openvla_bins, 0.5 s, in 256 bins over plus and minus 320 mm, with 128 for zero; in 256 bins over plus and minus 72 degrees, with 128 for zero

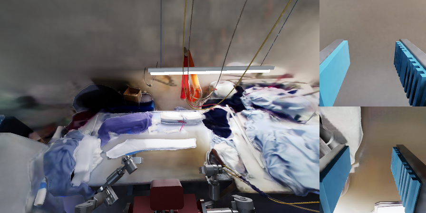R 368 518 1137, 0 44 90, -100 1 -1, 35. L -197 460 1167, 5 42 91, 100 -4 -3, 38. Camera 1249, 0 -70 -71

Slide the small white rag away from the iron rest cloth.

135 146 117 122 127 127 118 138 143 117 127 132 130 125
